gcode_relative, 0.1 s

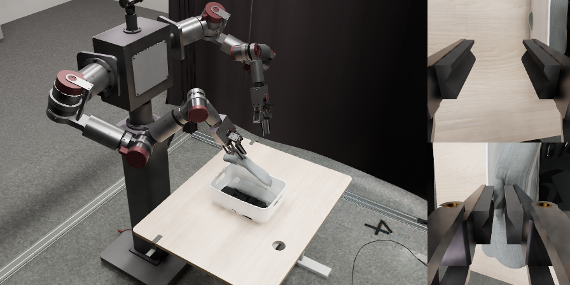R 451 12 229, 28 45 -85, -1 -88 -47, 9. L 430 238 199, 32 -23 -92, -1 -97 24, 43. Camera 1203 -1302 1317, -46 69 -56, 83 56 0

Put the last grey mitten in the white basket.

T1 G91 G1 X1.0 Y6.0 Z-0.2 A0.5 B0.1 C0.3 S0.0
T2 G91 G1 X0.0 Y0.0 Z0.0 A0.0 B0.0 C0.0 S43.6
